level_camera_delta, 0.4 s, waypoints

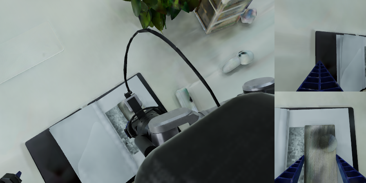R 3 863 160, -29 86 41, 82 0 57, 76. L -358 784 -29, 1 86 52, 77 -34 54, 0. Camera 896, 0 96 28, 100 0 0

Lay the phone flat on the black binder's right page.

R500514497500500499459 L500500500500500500500
